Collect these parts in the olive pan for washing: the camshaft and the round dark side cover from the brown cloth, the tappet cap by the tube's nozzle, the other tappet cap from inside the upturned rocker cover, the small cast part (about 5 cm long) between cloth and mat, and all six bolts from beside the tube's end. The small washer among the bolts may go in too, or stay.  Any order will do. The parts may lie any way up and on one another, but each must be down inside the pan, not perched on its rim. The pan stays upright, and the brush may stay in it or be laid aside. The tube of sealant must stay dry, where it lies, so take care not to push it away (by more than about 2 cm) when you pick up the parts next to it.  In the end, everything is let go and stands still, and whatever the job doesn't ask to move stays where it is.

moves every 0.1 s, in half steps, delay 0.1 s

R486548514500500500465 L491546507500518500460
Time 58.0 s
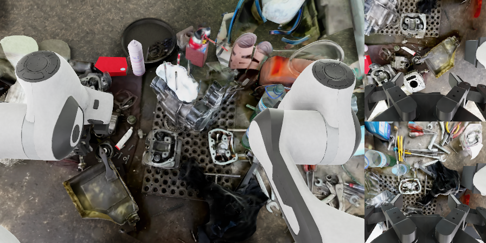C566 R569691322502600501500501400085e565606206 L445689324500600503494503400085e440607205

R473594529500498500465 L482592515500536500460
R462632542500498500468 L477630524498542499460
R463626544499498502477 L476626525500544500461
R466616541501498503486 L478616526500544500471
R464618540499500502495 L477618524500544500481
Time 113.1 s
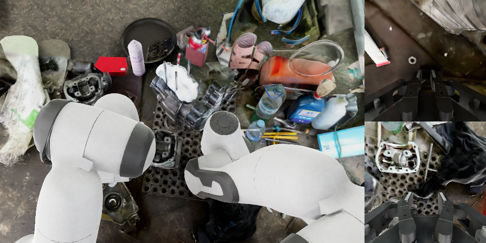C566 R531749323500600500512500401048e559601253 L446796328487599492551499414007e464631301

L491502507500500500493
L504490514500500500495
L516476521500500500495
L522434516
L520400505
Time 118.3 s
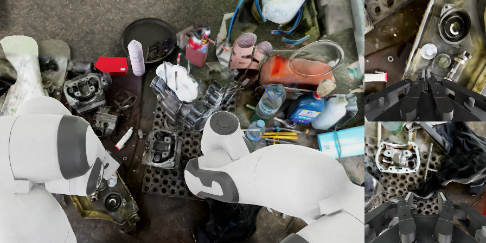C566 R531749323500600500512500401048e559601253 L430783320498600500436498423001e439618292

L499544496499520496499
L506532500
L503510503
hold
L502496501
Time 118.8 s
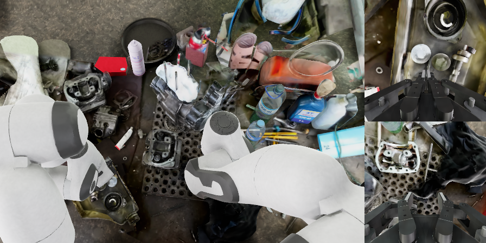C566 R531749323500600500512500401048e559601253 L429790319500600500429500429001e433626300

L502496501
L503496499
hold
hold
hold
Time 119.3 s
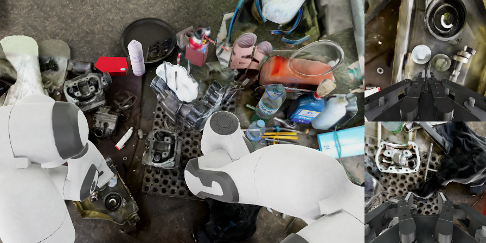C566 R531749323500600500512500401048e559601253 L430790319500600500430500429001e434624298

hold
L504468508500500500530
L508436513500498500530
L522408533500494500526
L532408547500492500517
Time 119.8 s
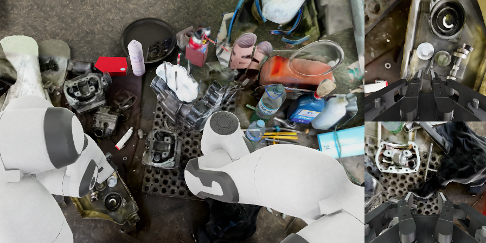C566 R531749323500600500512500401048e559601253 L431779323499600500431500428024e435619293

L549460572498492499507
L558506587499492497500
L557562584499492497500
L547582576500492500500
L536574561500494500500
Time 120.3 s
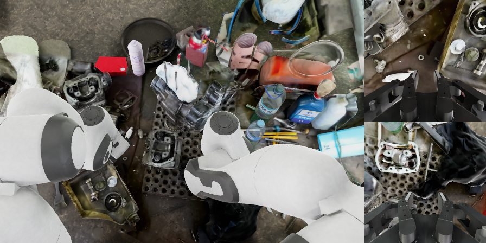C566 R531749323500600500512500401048e559601253 L444781342500600500437500423031e438618292

L531560558500494500500
L515530531
L503510510
L497498497
L496498499
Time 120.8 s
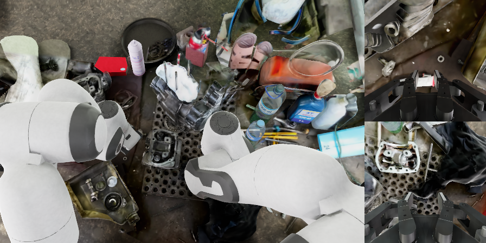C566 R531749323500600500512500401048e559601253 L448789349500600499439499421031e442628302

hold
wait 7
L502518501500502500500
L502538501500504500500
L500540500
L499528502
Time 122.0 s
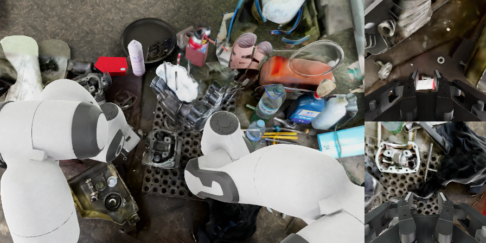C566 R531749323500600500512500401048e559601253 L448795349500600499437500422031e442631305

L499508504
L499506502
L497506501
L497502501
L494498504
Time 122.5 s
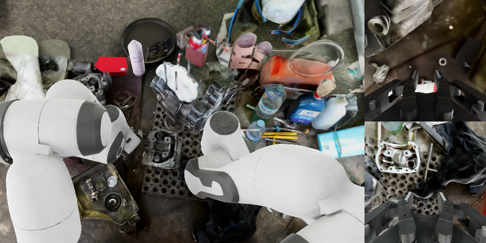C566 R531749323500600500512500401048e559601253 L448796349500600500437500422031e442634307

L492498504
L492498504
L492500504
L497500501
hold
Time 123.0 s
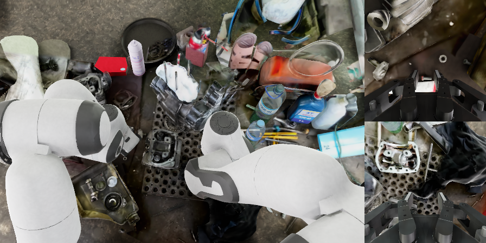C566 R531749323500600500512500401048e559601253 L447796350500600500437500422031e441634307

hold
hold
L500498500500500500469
L500498500500500500469
L500498500500500500473
L499500502500500500482
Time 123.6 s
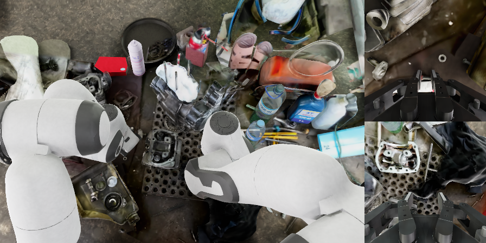C566 R531749323500600500512500401048e559601253 L447796350500600500437500422018e441632305

L499470491500504500482
L500442483500506500482
L481406457500514500490
L464394439500522500490
L441430409500524500490
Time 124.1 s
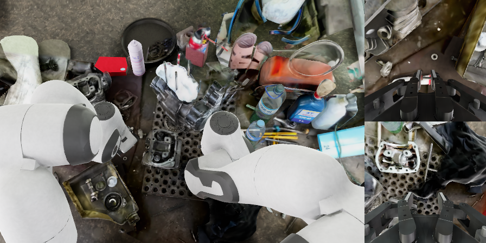C566 R531749323500600500512500401048e559601253 L444781344500600500430500429018e439623297

L432468393500524500490
L434514392501522498490
L437526403501520498490
L461552448500512500490
L488574485
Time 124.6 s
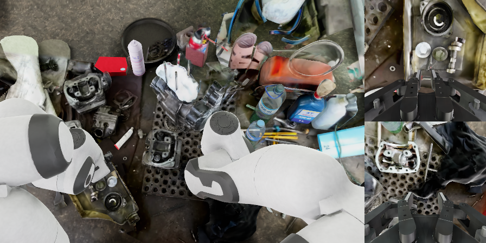C566 R531749323500600500512500401048e559601253 L428781319500600499419500442018e432618290

L509568512
L504542508
L492506504
L492500497
L501500498
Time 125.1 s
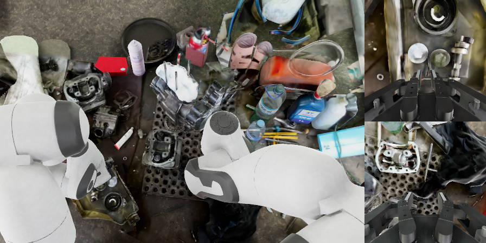C566 R531749323500600500512500401048e559601253 L429791320500600499418499442018e433627301

hold
hold
hold
L500500500502500501514
L500500500500500500511
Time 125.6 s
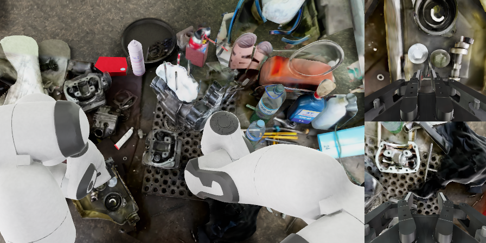C566 R531749323500600500512500401048e559601253 L429791320500600500418500443018e434625299

L504468501500494500511
L506438506500488500500
L515428512501456503500
L519446513501424504500
L532466518500416506500
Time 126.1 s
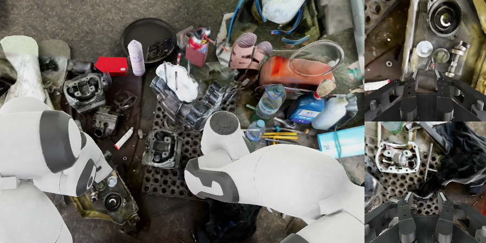C566 R531749323500600500512500401048e559601253 L432779323498600501447499415029e438616289

L535464521500416506500
L531464526500416506500
L529470525500416506500
L534488529500416506500
L540494531500416506500
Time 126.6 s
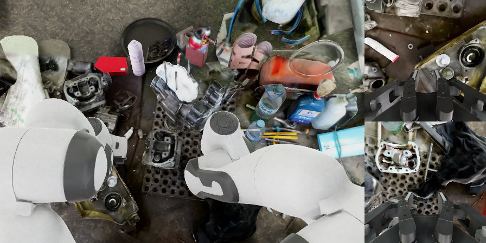C566 R531749323500600500512500401048e559601253 L439773329493600498516499401029e449613284

L533524527501430504500
L524548523499446504500
L509576512499472504500
L506584508499494502500
L499552504
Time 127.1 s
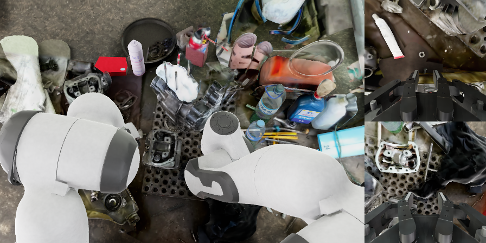C566 R531749323500600500512500401048e559601253 L445786333491599494553499415029e458620292

L497516503
L502488505
L504492499
hold
hold
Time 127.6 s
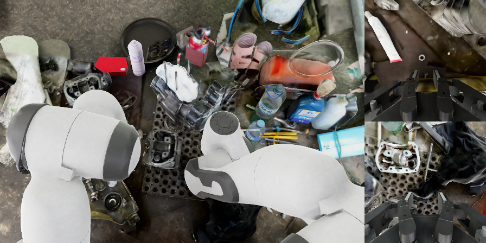C566 R531749323500600500512500401048e559601253 L445788333492599494553499415029e458625297

hold
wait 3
L498520499500500500488
L497542497500500500488
L499546497503500499492
L499532502
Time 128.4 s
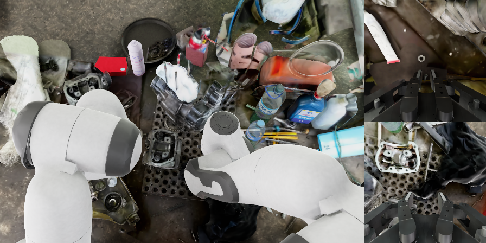C566 R531749323500600500512500401048e559601253 L444794333491599494553500415017e458628300

L501510503
L502508501
L499506497
L496504499
L494500498
